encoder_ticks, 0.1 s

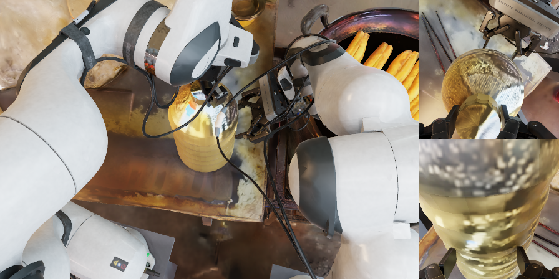R joints 38 20 -25 -132 69 110 -149, 405 40 161, -30 76 -57, 93 36 0, 82. L joints -11 -28 -8 -140 -2 111 23, 373 117 364, -1 2 -100, -65 -76 -1, 59. Camera -4 3 1106, 34 9 -94, 25 -97 0
2478,2270,1763,550,2839,3301,358,82,1918,1728,1961,452,2021,3315,2313,59

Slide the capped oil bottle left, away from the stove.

2520,2251,1799,521,2892,3341,374,82,1925,1621,1989,422,2027,3299,2332,20
